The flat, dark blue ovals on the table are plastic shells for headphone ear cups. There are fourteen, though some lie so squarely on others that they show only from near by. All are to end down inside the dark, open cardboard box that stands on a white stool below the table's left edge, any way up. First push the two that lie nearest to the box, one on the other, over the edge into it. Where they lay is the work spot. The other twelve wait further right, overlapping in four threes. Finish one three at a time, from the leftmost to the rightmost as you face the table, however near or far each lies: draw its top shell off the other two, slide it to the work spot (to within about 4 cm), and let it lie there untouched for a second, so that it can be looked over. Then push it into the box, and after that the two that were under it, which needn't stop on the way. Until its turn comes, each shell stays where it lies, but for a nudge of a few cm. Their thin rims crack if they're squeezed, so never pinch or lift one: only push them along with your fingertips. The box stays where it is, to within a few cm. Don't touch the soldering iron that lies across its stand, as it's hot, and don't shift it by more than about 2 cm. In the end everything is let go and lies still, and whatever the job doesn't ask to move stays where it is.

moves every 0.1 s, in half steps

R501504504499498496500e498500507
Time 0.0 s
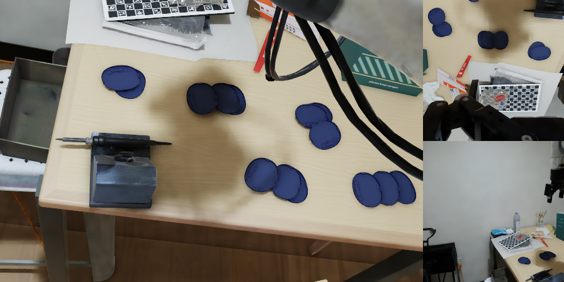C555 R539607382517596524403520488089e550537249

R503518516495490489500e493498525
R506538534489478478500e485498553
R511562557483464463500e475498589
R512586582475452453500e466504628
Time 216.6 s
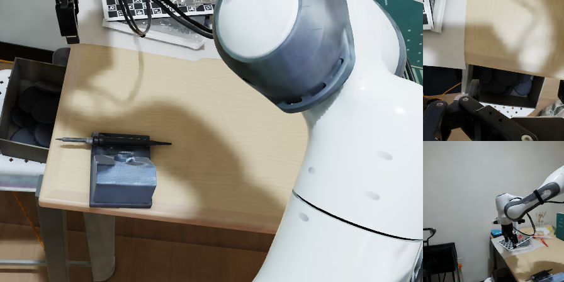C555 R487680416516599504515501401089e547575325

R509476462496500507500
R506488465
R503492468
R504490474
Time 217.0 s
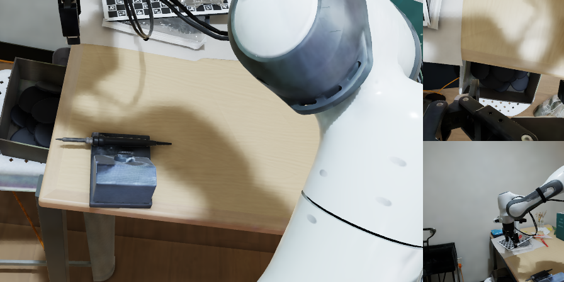C555 R487679414513599503516500401089e549573324

R508488477
R509488483
R511490488
R511494495
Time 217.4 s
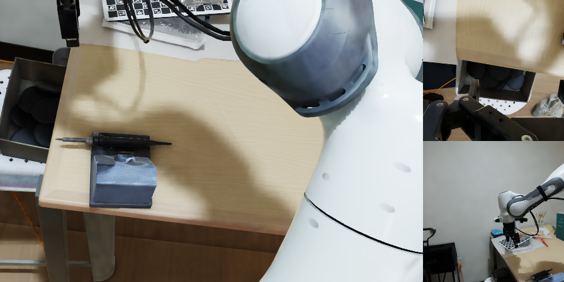C555 R487678411514599502515500401089e549571323

R508498498
hold
R499504502
R497504503
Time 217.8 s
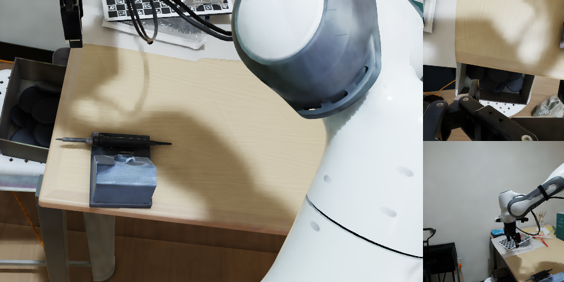C555 R488677411514599502515500401089e549569322

R495502504
R495502504
R495502504
R495502504
R495502504
R495502504
R495502504
R495502504
R495502504
R495502504
R495502504
R497502503
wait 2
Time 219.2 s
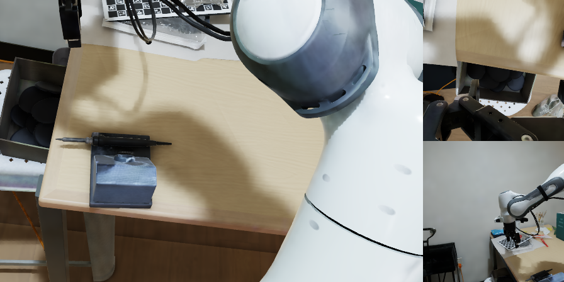C555 R488678411514599502515500401089e549570322

hold
hold
hold
hold
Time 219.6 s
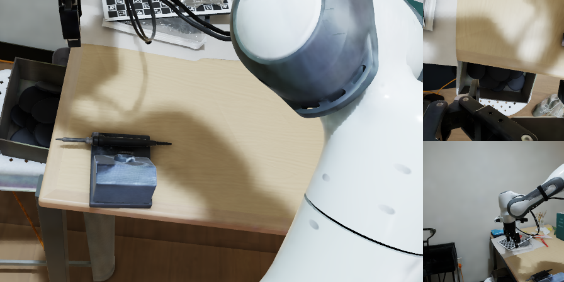C555 R487678411514599502515500401089e549570322

hold
hold
hold
hold
